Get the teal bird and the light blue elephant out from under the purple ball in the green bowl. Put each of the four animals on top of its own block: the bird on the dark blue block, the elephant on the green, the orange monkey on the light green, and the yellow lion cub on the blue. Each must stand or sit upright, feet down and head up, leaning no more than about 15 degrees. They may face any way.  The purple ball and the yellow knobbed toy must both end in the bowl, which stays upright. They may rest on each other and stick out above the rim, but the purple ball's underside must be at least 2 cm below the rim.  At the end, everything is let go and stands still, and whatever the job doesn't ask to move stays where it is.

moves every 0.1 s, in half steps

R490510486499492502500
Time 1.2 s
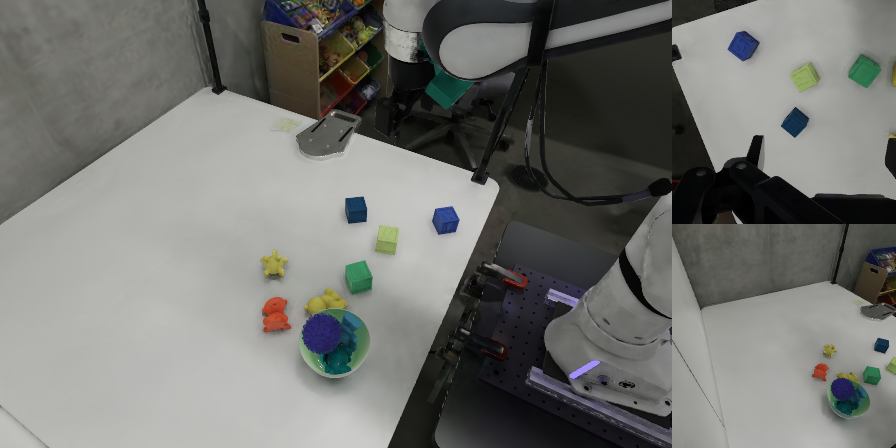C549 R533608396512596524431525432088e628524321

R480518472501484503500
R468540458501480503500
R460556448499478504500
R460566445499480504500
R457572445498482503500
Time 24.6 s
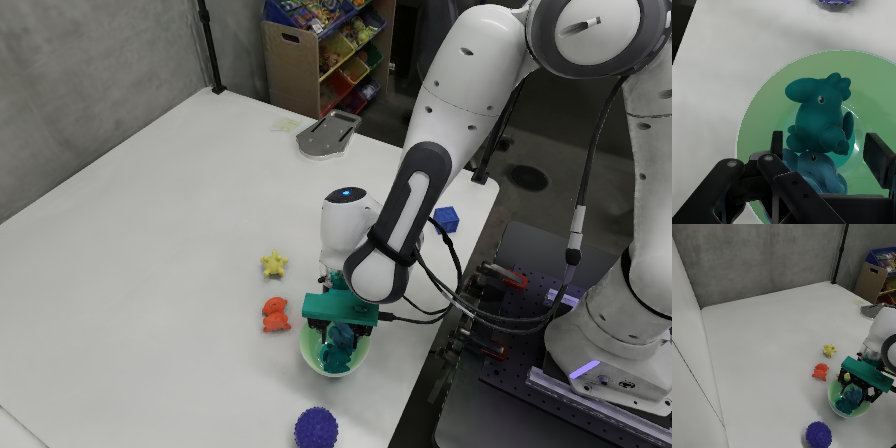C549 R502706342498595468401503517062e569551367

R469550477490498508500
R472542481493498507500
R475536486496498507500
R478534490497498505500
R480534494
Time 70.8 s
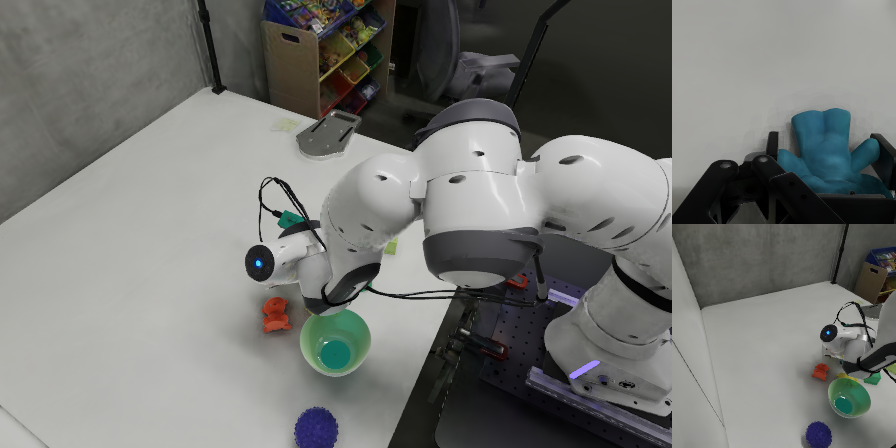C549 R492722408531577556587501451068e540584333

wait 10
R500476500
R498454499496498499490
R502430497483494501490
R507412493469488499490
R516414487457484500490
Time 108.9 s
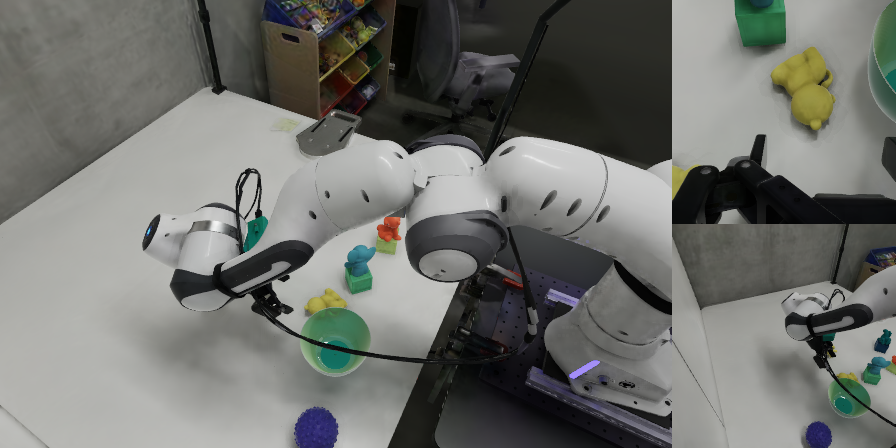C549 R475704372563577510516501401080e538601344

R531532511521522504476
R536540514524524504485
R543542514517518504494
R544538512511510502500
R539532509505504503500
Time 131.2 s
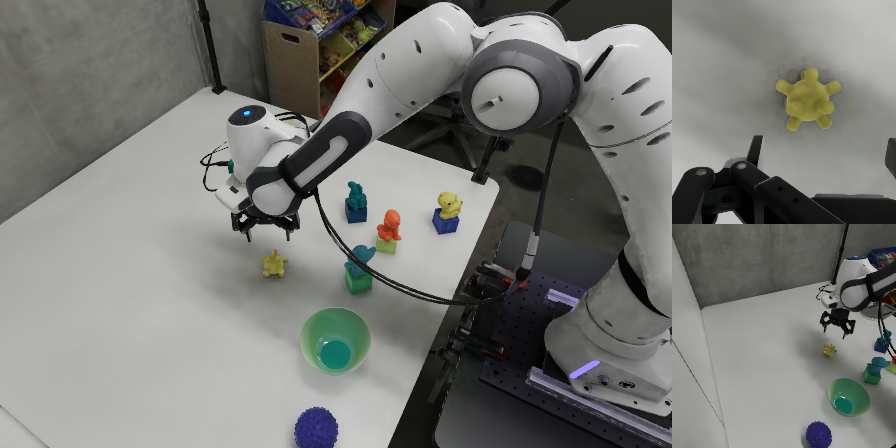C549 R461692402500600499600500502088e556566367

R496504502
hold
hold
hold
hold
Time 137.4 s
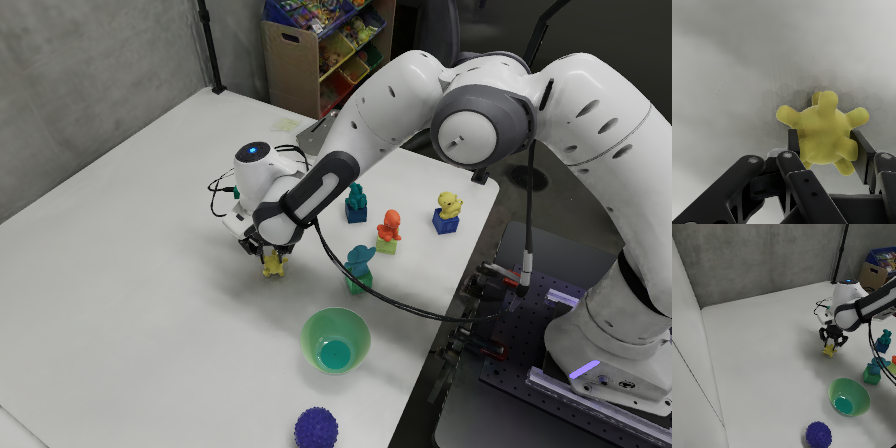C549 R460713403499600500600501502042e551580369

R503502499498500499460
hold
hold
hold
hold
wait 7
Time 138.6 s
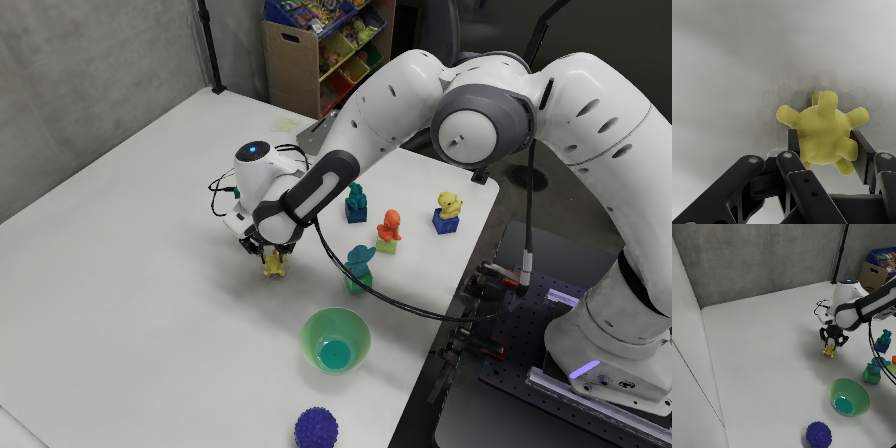C549 R460713403500600499600500502042e551579370

R498478499
R498456499500498500490
R504424491502490501490
R511396483502484501490
R532372459502476501490
R555362438502470501490
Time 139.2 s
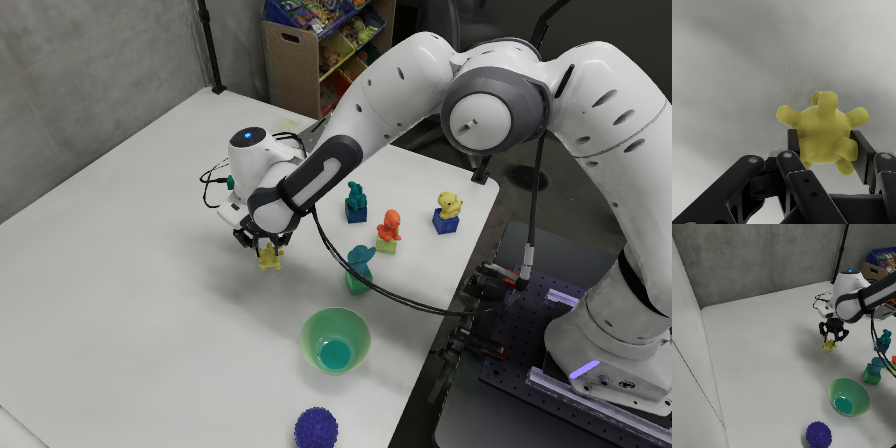C549 R458702401498600499600502508042e554573369

R574382424503468499490
R587404418503466499490
R592426419503466499490
R574450441504476501490
R571464443505476503490
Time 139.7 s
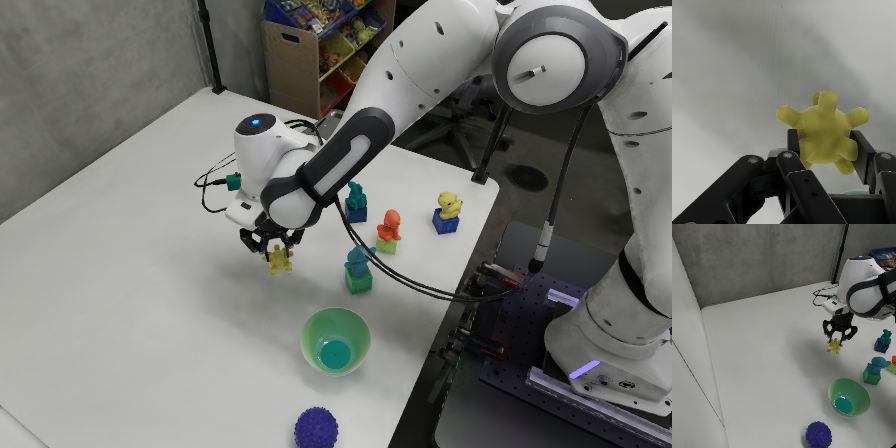C549 R468688387500600497597500524042e562556364

R568472440506472506490
R572474430506468506490
R560476446506476506490
R562476445506476506490
R563476441506472506490
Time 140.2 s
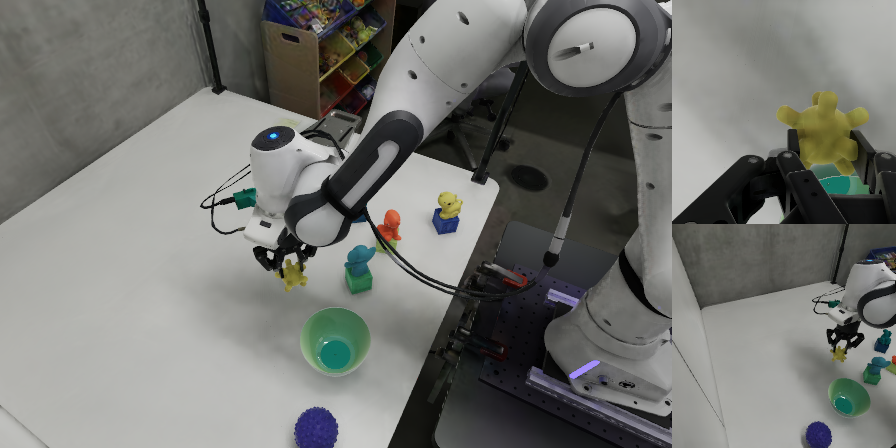C549 R476687376500600497592501538042e567548360

R568478432504470508490
R557480449504476508490
R561480447504474508490
R563482444507472507490
R567482434506468509490
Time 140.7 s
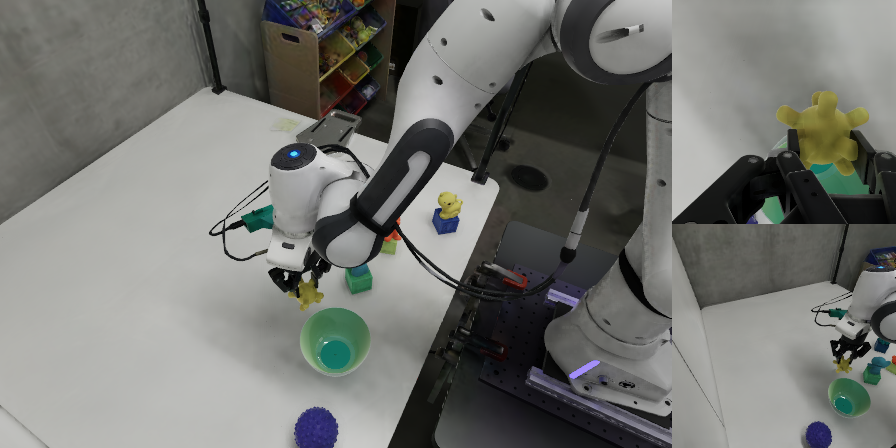C549 R485687364500600497585502552042e571543357

R556482448504476508490
R558482447504474508490
R557482449504474508490
R557484449504472508490
R555486452504474508490
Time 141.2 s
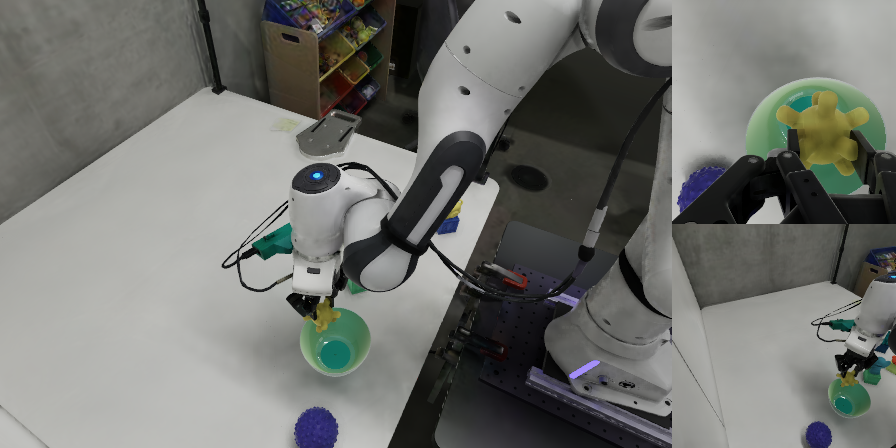C549 R493687352500600496577503564042e574539353

R541484470506482509490
R533494483506486509490
R525502490504490508490
R521508490506490506490
R518510490506492506490
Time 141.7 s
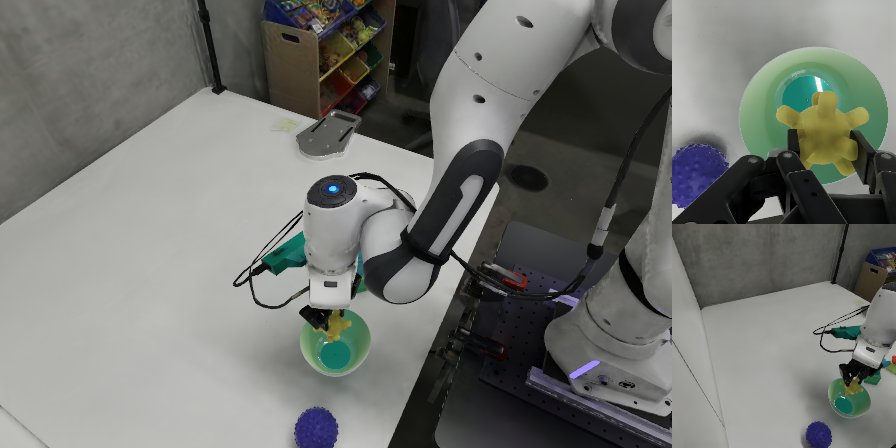C549 R498688347499600497572503570042e576538352

R514512490504492508490
R511512490503494507490
R509514489503496507490
R508514491503496507490
R507512493503496507490
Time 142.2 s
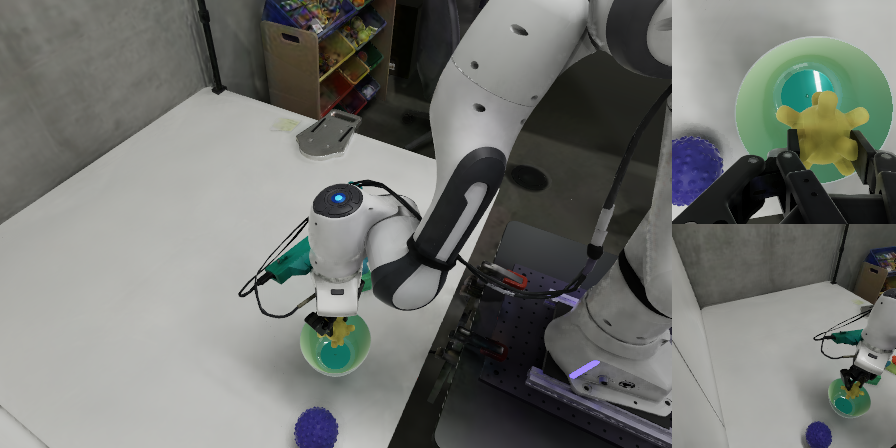C549 R500691346499600497569503573042e575538351

R506508494503498507490
R503504495503500507490
R502500497503500507490
R502498497503502507490
R502498497503502507490
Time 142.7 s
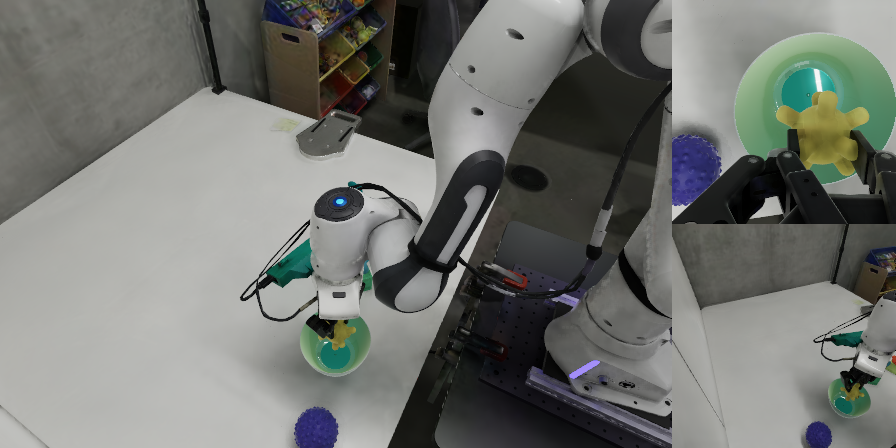C549 R500692345499600497568503573042e574539351

R501498498503502507490
R504498498
R506496499
R504494501
R502492504
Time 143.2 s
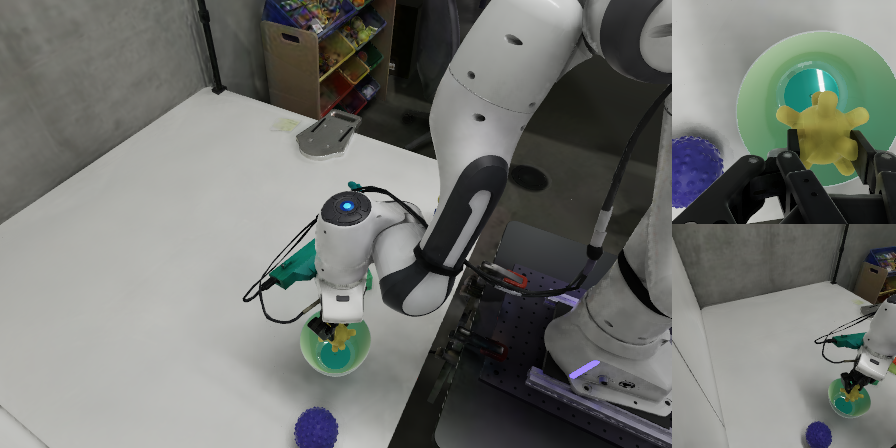C549 R500692345496600498569504573042e574539351

R502492504
R501492503
R502496501
hold
hold
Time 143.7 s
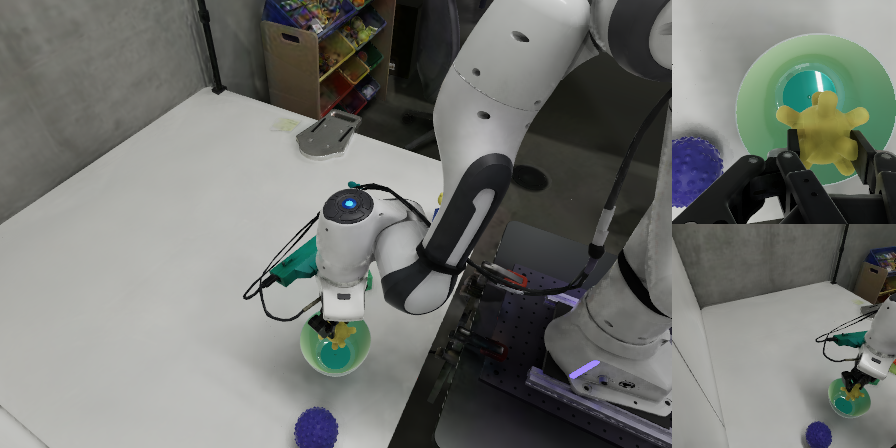C549 R500691345496600499569504573042e574538350

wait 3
R493530500498500499490
R487558501496502499490
R484566502
R479578498493502500490
R477578499492502502490
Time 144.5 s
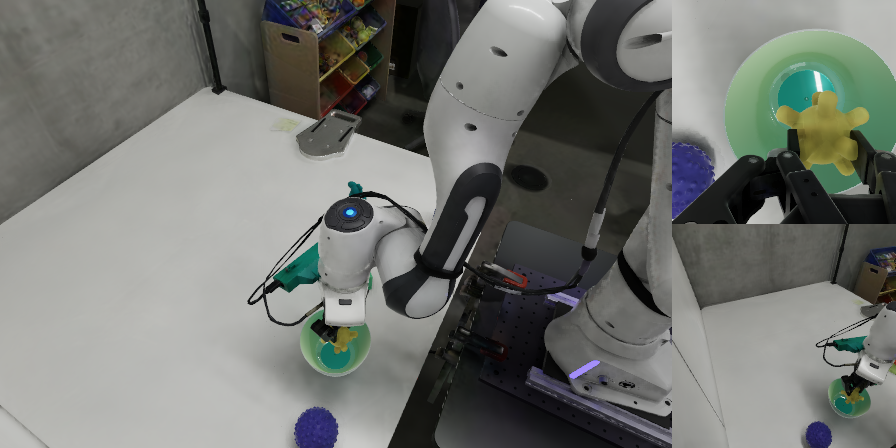C549 R501698346497600498569504572042e570542352

R475574498493502503490
R477566499493502503490
R477554499
R477544499
R478538500
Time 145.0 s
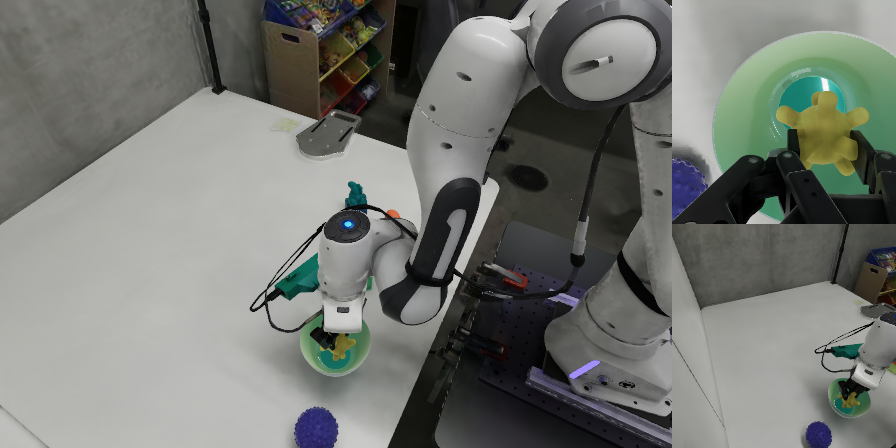C549 R500706346496600495570506571042e564548354

R478536500
R481536500
R481532500
R488528500
R494522498
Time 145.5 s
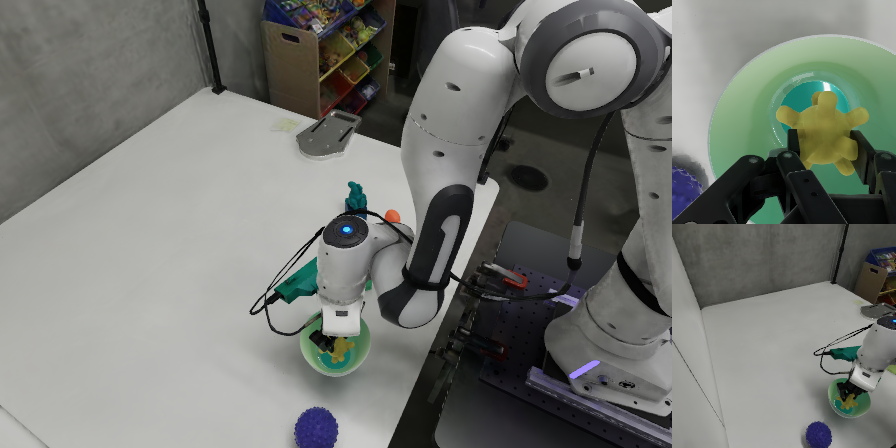C549 R500709346496600495570506571042e562550354

R494518498
R494516498
R492514497
R492514497
R492514497
R492514497
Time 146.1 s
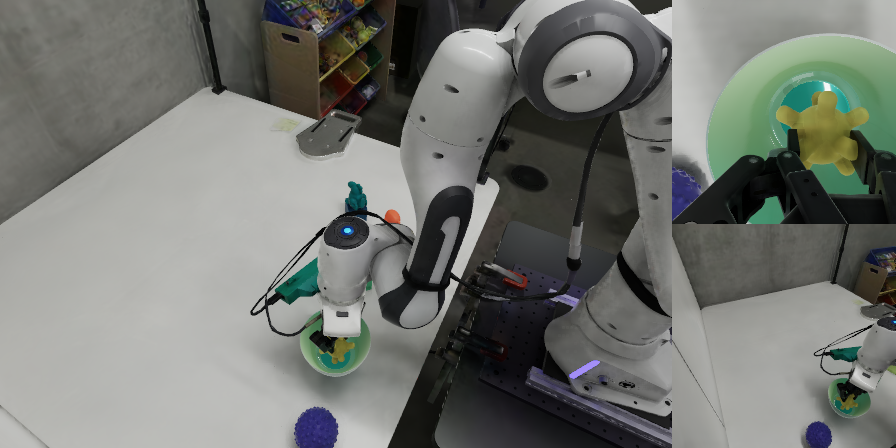C549 R500710346496600495570506571042e562551354

R494514498
R493512500
R492508502
R493502503
R494500501
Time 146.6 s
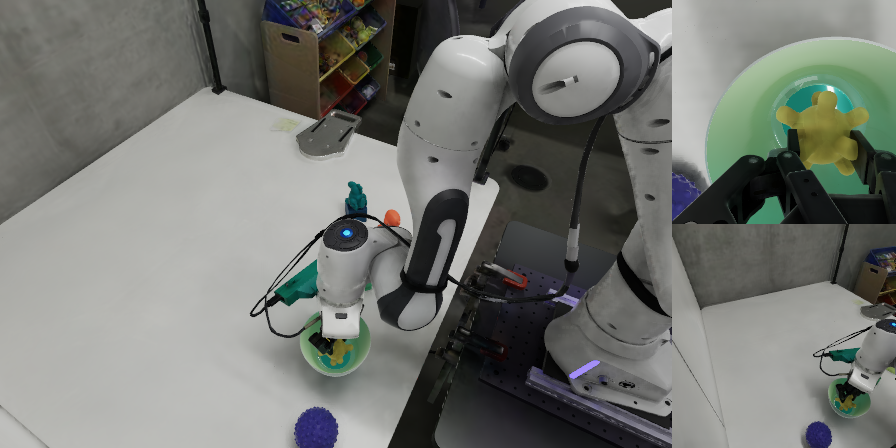C549 R499712346495600494570507571042e560552355

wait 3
R503498499
R503498499
R503498499
R503498499
R503498499
R503498499
R503498499
R503498499
R503498499
R503498499
R503498499
R503498499500500500527
R503498499500500500527
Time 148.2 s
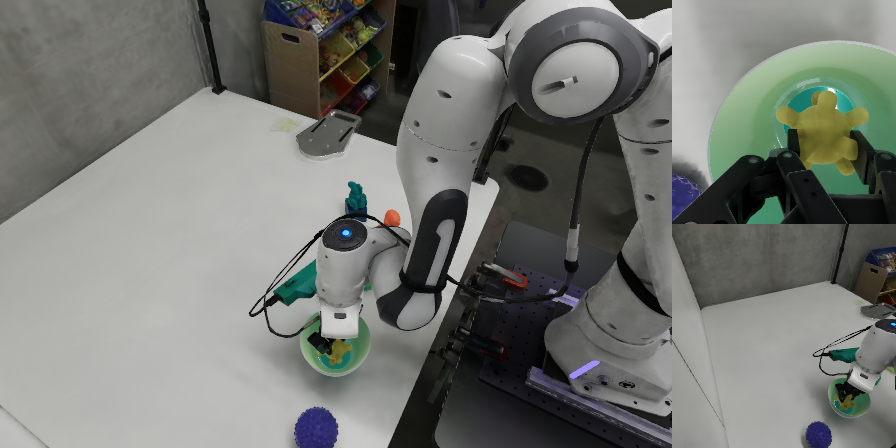C549 R499711346495600495570507571045e560552355

R503498499500500500527
R503498499500500500520
R504498501500500500512
R503498499
hold
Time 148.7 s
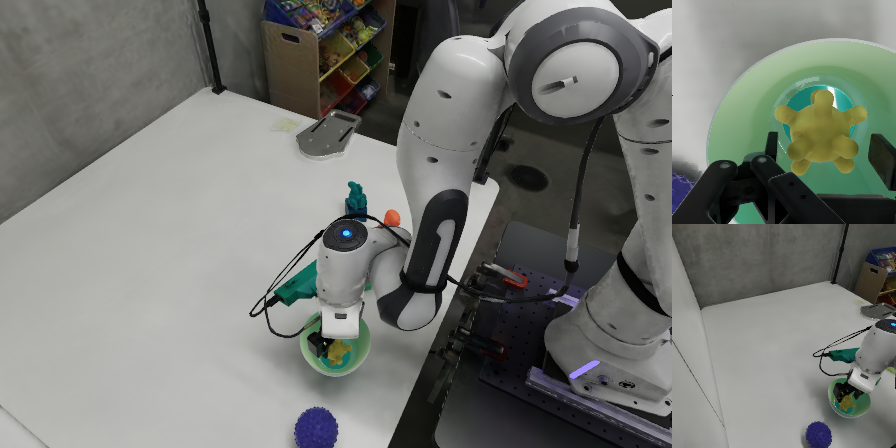C549 R499712346495600494570507571069e560552355

hold
hold
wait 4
R502476501
R503454502
R504424501501496498500
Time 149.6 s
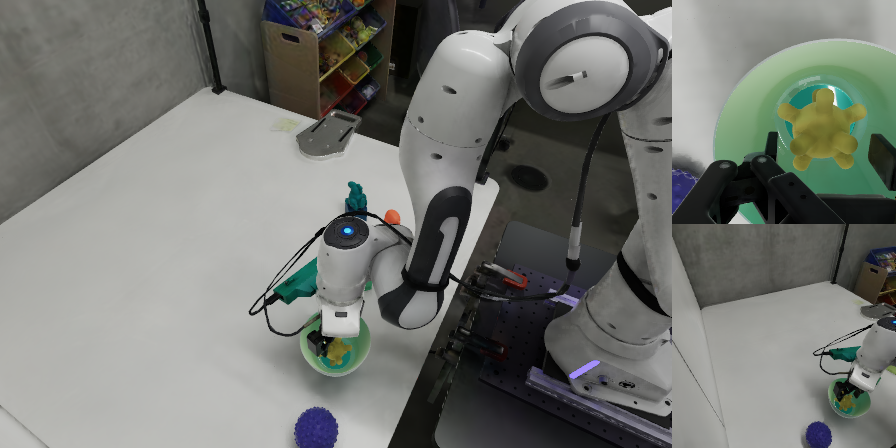C549 R499708345494600495569508572069e562550354

R507400500502492497500
R505410474502484497519
R500428450503476495519
R500452431502472494516
R494470417502470494508
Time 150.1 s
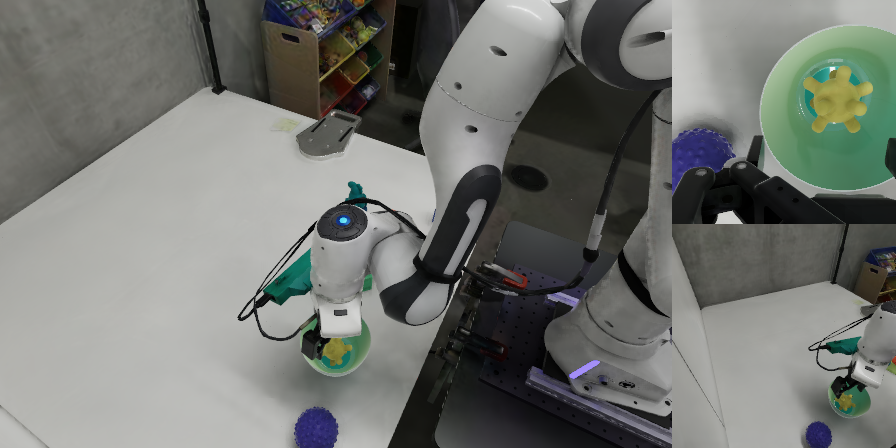C549 R497694338495600497562505578088e570541351

R489480411502470494500
R485484414502472494500
R478482414502472494500
R472480415502472497500
R467480419502472497500
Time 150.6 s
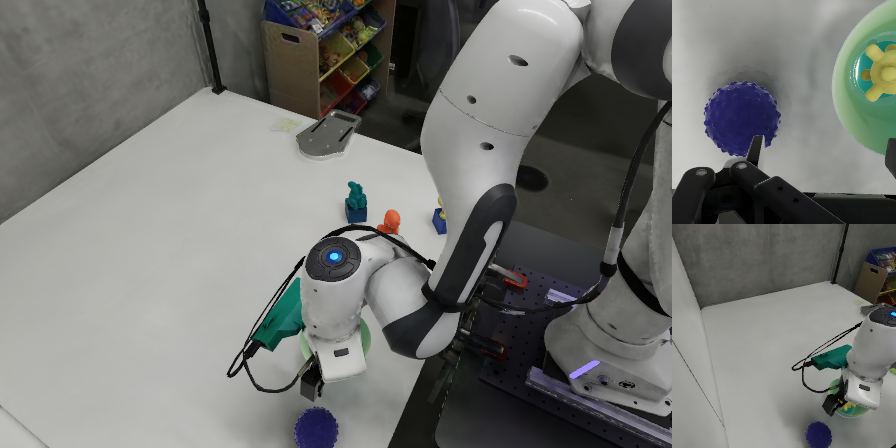C549 R496691320498600498549503587088e570540345

R467482416502472497500
R466482420503472495500
R467486426503474495500
R469490441502478497500
R473510461499484497500
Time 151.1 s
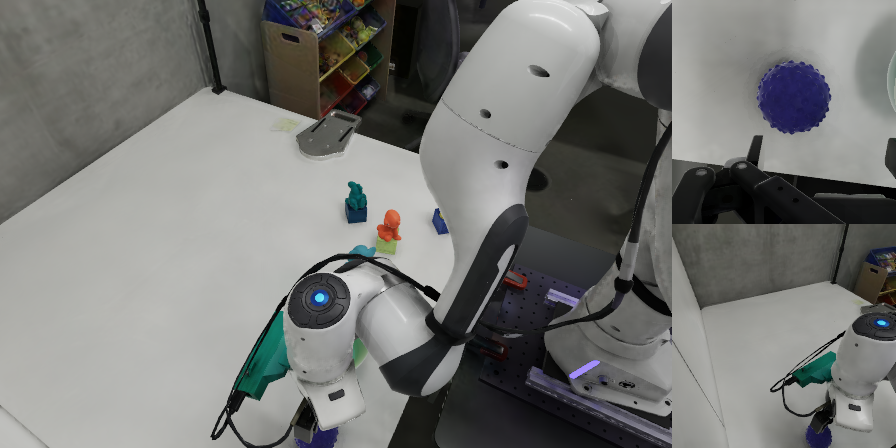C549 R493687306498600500537500593088e569540339

R479528477498488496500
R481540485498492496500
R481544490498494496500
R478542490498496496500
R477538487
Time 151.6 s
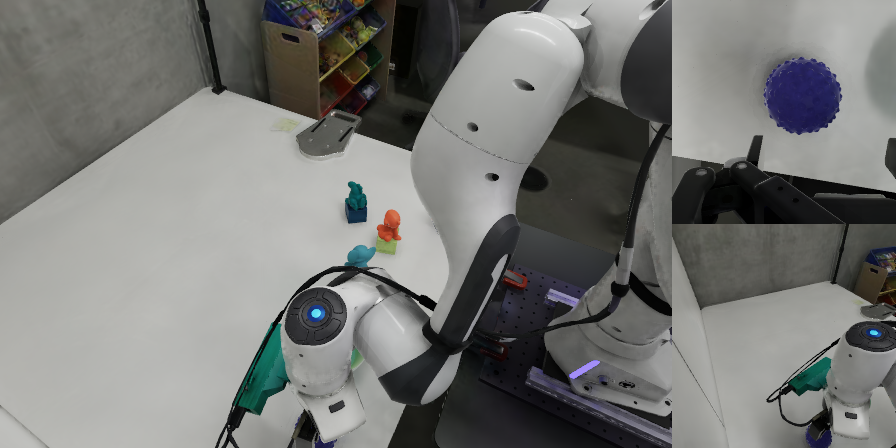C549 R493691304500600501534499594088e566542339

R475536486
R475534486498498499500
R477532487
R477528487
R478522490
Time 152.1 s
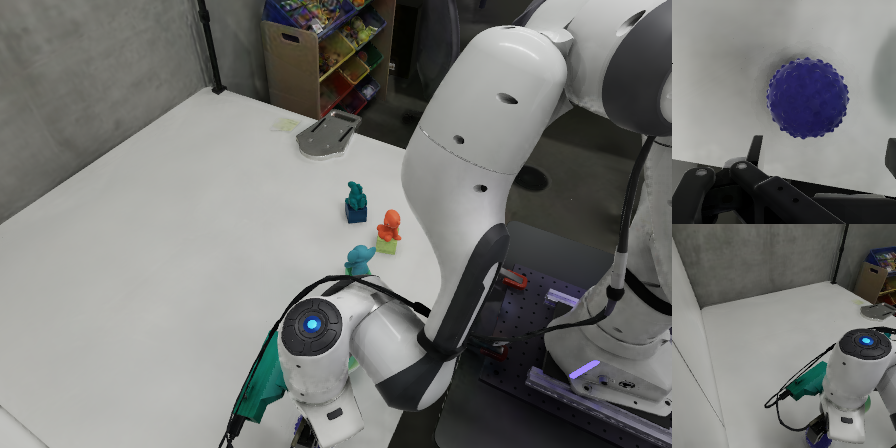C549 R493694303501600501532499595088e563545338

R477518492
R478516493
R478516493
R480516494
R483514493
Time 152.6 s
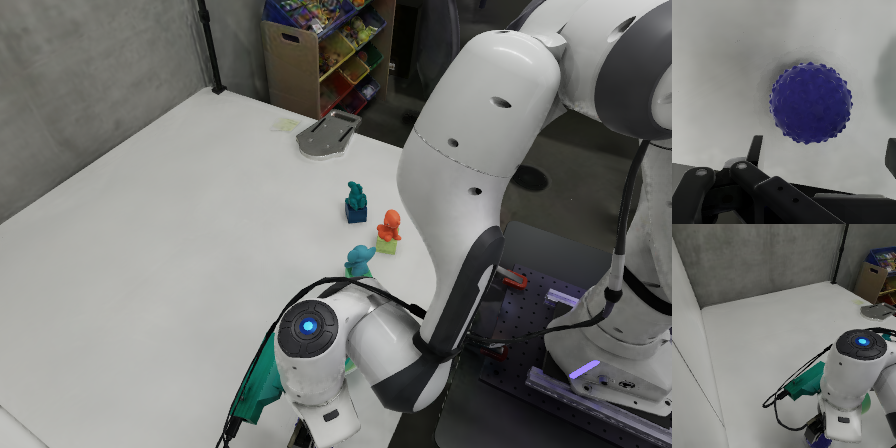C549 R491695302500600501533499595088e562546338

R487512494
R493508496
R497502498
hold
R502496501
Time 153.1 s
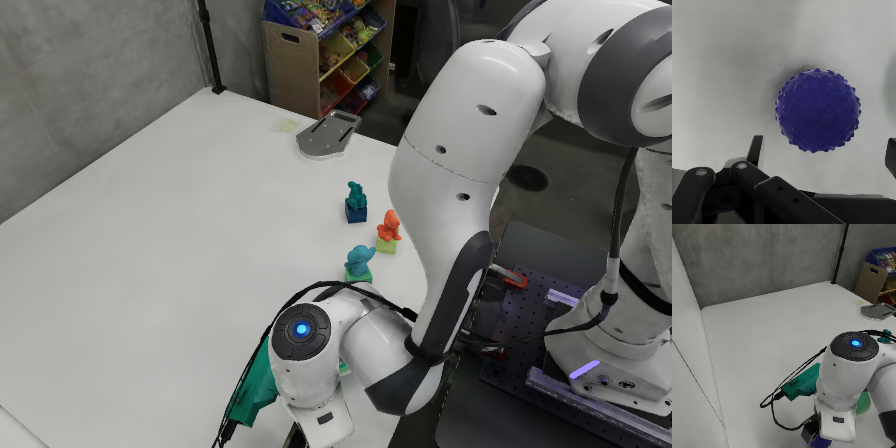C549 R490696302500600500533500594088e560548339

R502494501
R503496502
R503496502
R503496502
R503496502
R503496502
R503496502
R503496502
R503496502
R503496502
R503498502
R506498502
R504500501
hold
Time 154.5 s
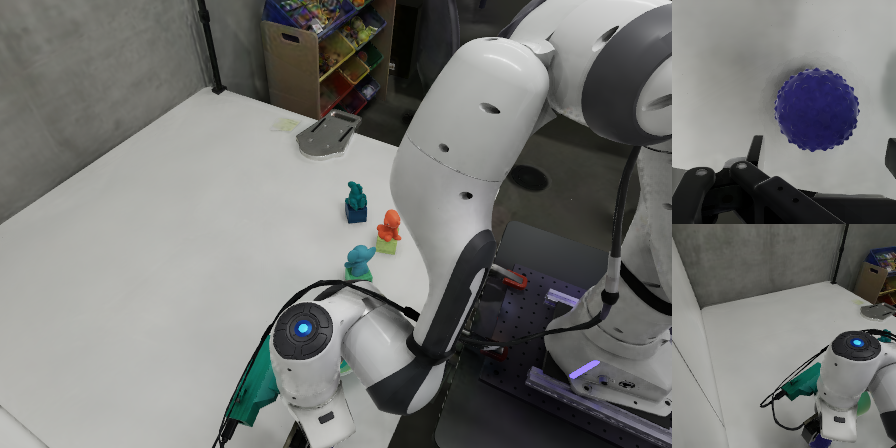C549 R490696302500600500533500594088e561547338

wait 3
R497522501
R494546501
R493568500
R491584496
R488596492
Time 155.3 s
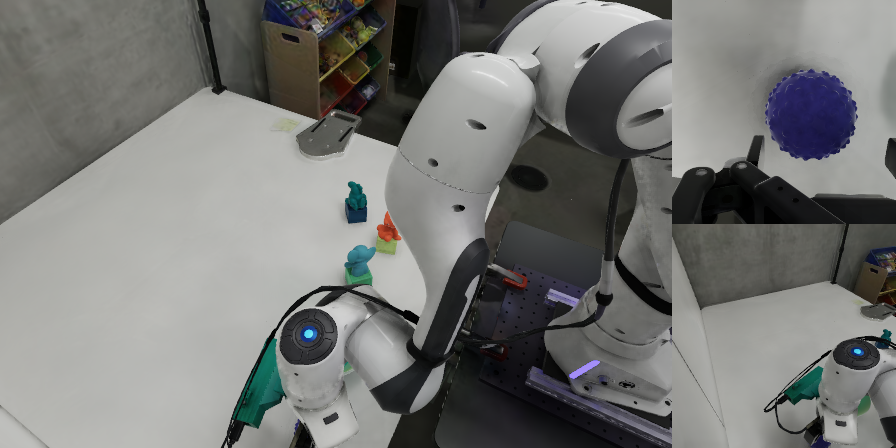C549 R491702304500600501531499595088e558550337

R483594489
R482588488
R480572487
R481562490
R479552491
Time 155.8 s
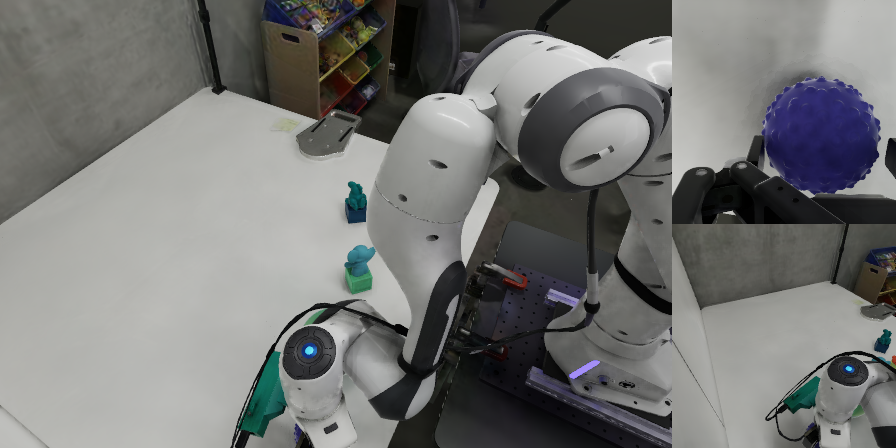C549 R491713303501600501531499595088e552558336

R481546492
R484544492
R487542491
R487540491
R493534493
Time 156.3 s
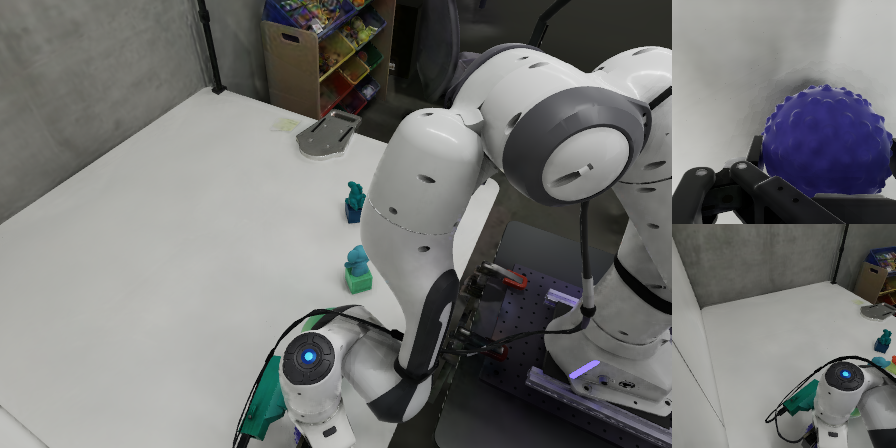C549 R491717303501600501531499595088e550561336

R496528495
R496524495
R496520495
R496520495
R496520495
R494520494
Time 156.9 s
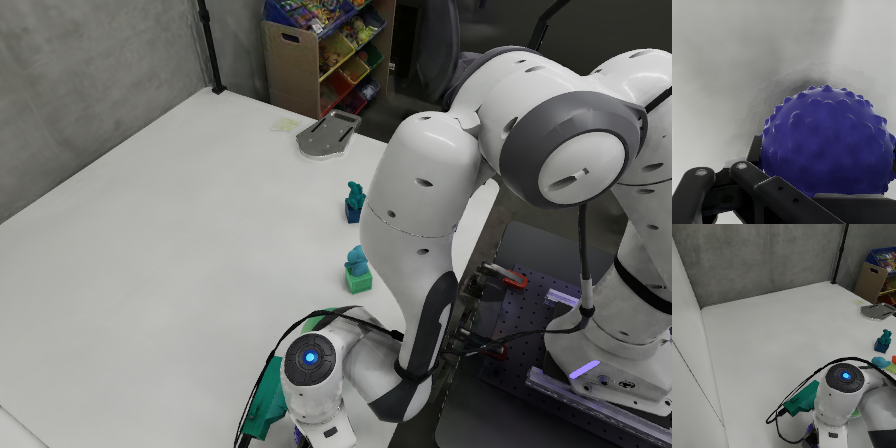C549 R491718303500600500531499595088e549562335

R496520492
R494518494
R493514496
R492508497
R494502498
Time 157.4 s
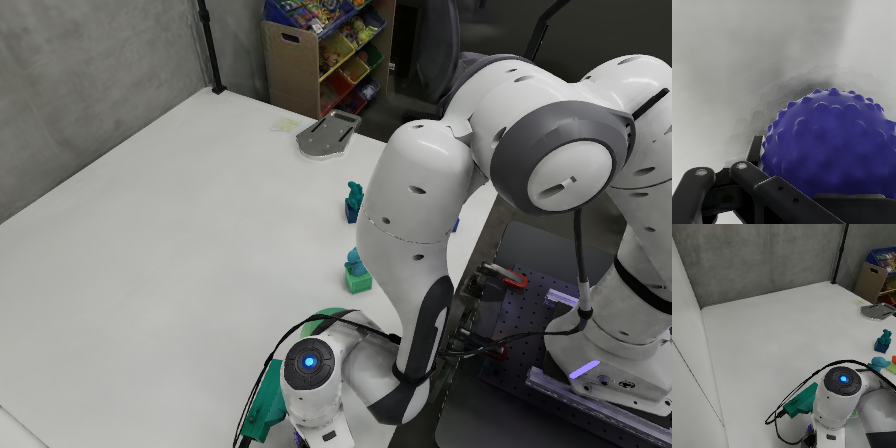C549 R491721303501600500533500595088e548564335

hold
hold
hold
hold
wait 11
R503498502500500500460
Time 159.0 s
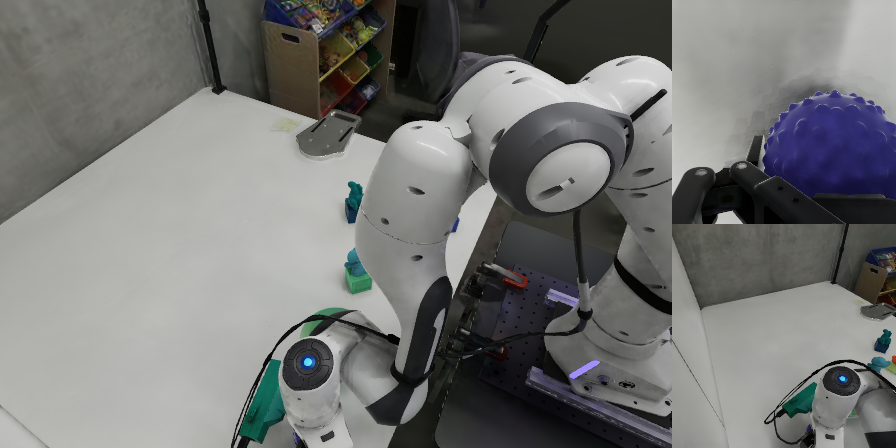C549 R490721302500600500533500594086e548564335

R503498502500500500460
R503498502500500500460
R503500502500500500460
R503502502500500500460
R502502501500500500460
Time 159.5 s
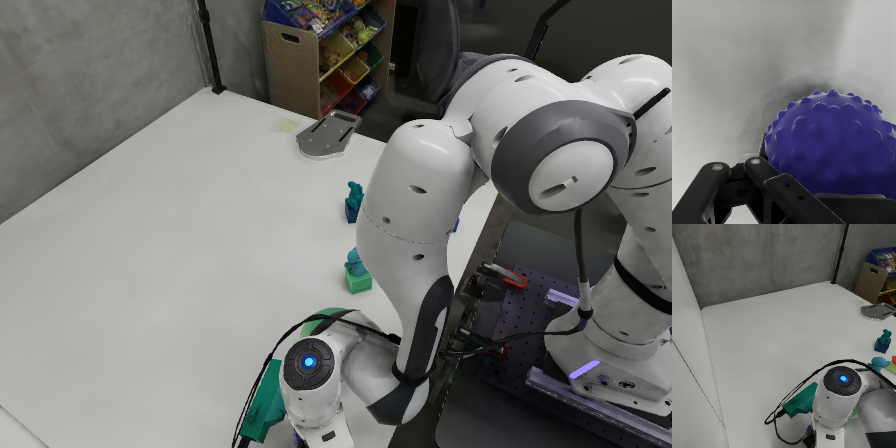C549 R490721302500600500532500595075e548563335

R502502501500500500460
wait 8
R500478500
R500454500
R503422507500504500490
R504394512498508499490
R511366531499514497490
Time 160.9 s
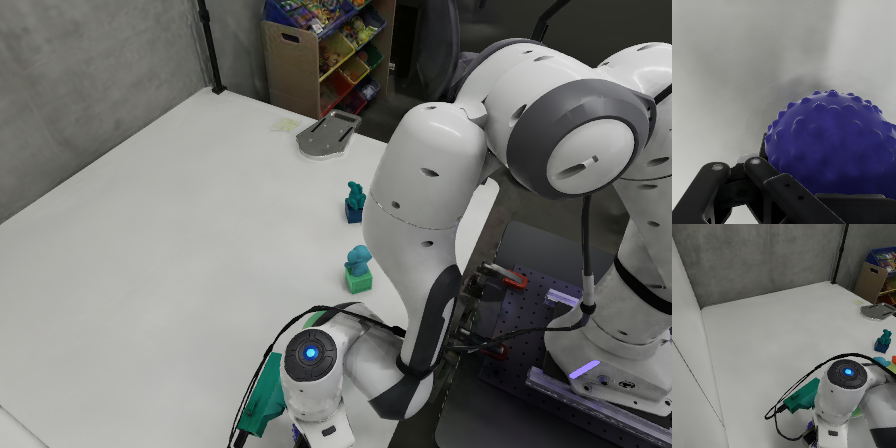C549 R490713303499600499535501594075e552558337

R520350546501516496490
R528368566502518497490
R538392577502518497490
R543416583501518496490
R536446557499512494490
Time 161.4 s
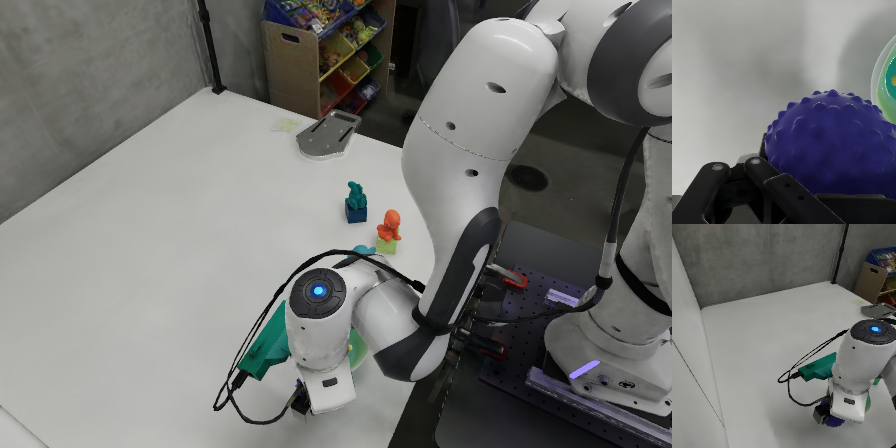C549 R493694316498600501548500587075e565544342

R534464558498512496490
R532476561498516496490
R531480573497520498490
R520482556497514498490
R519486563497516501490
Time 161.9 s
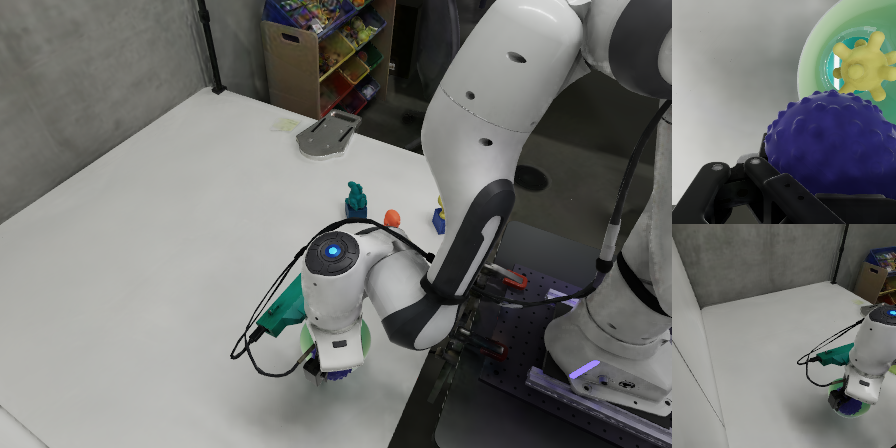C549 R500693329501600501559499581075e571540346

R518490564496516502490
R517492566496518502490
R513492561496516502490
R506504542498510503490
R498512521498506503490
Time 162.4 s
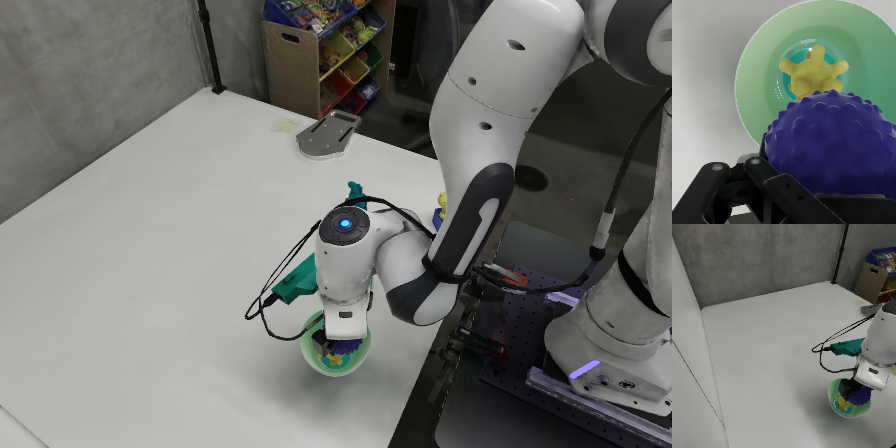C549 R504694341501600501568499573075e573539349

R496518507
R491522499
R488524497
R485524497
R483524496499500502490
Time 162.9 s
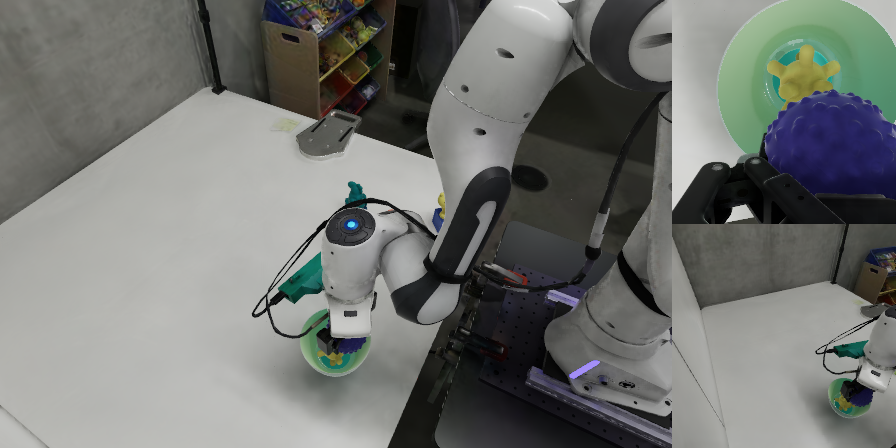C549 R506697342501600500569499573075e571541350

R481522497
R479522498
R475518498
R475512498
R473508497
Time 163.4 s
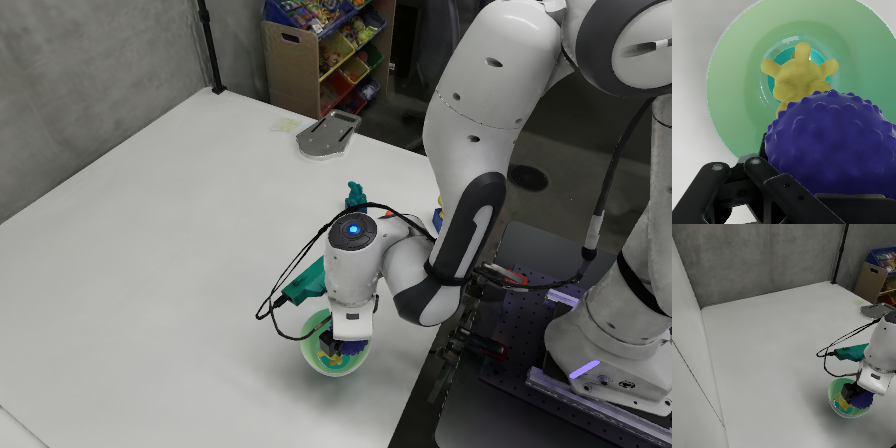C549 R507700343501600500569499572075e569542350

R472504496
R472504496
R472504496
R476504496
R485504497
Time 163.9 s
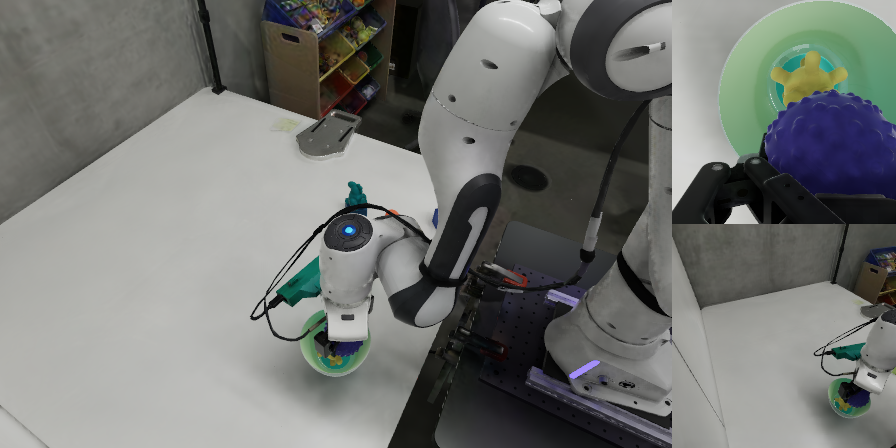C549 R504700342500600500569500573075e568543350

R493504500
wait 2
R502498501
R503496502
R503496502
R503496502
R503496502
R503496502
R503496502
R503496502
R503496502
R503496502
R503496502
R503496502
R504496501
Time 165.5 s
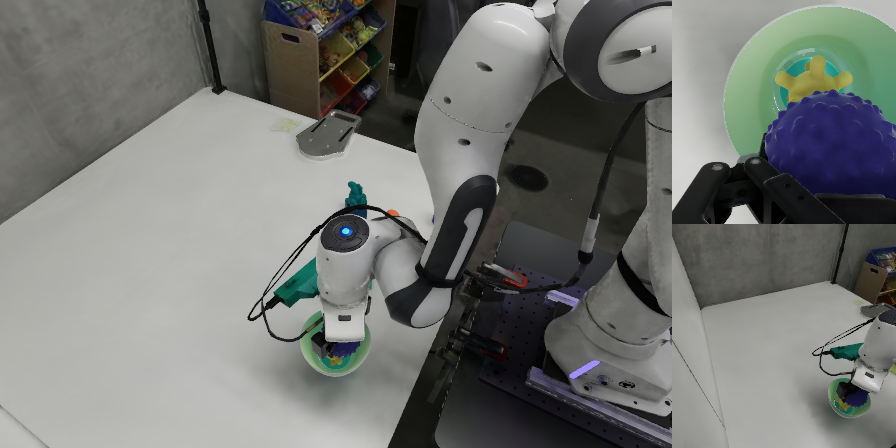C549 R503701342500600500569500573075e568544351

R504498501
R506498499
R506500499
R504500498
hold
hold
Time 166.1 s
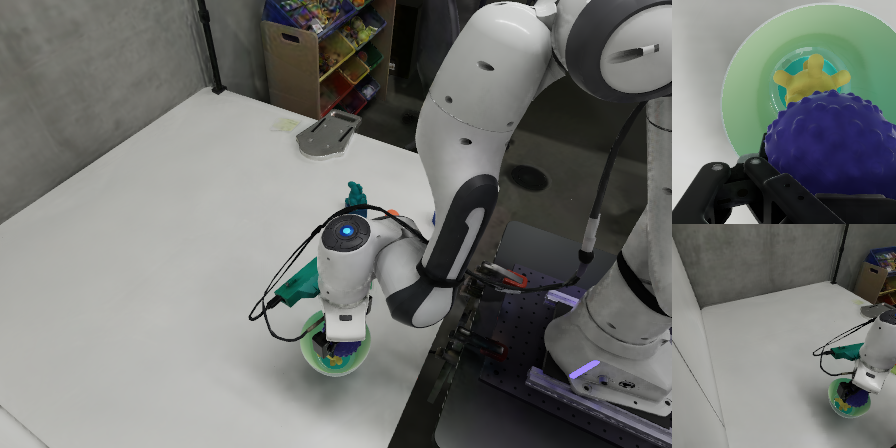C549 R503701342500600500569500573075e568543351

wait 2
R499510494498502499490
R499520490
R500522488498504499490
R502526487
R501530484
R501532484
R501534484
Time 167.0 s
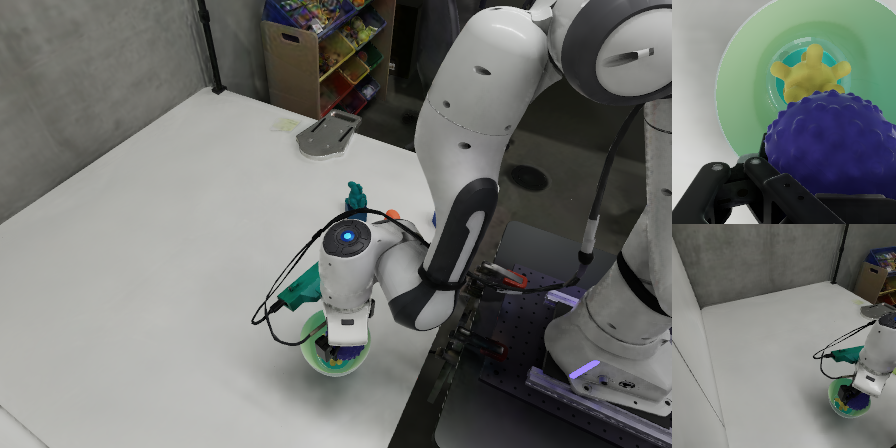C549 R505703341502600500569499572075e567544351

R497532486
R498526489
R501522491
R497518493497502505490
R496516492497502505490
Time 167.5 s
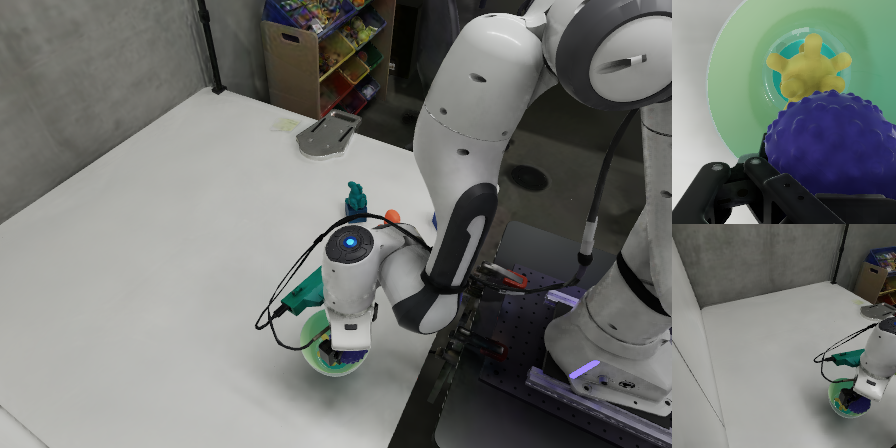C549 R507704340503600500569498572075e566545350

R493516493497502505490
R492514495
R492514495
R492514495
R493514496
